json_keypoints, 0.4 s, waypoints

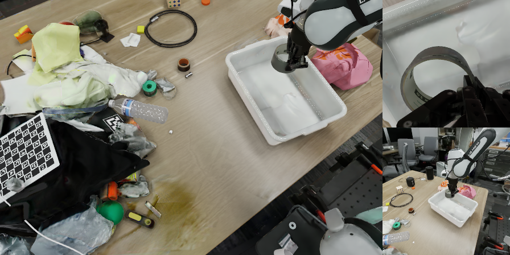R 526 -41 156, -1 0 -100, -88 48 1, 4. Camera 245 499 794, 38 -25 -89, -55 -84 0
{"arm": {"points": [527.1, -41.1, 276.0, 536.1, -47.0, 155.9, 515.1, -35.5, 156.2]}}

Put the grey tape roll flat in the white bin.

{"arm": {"points": [546.8, -70.0, 209.7, 555.1, -74.4, 89.7, 537.4, -65.1, 89.8]}}
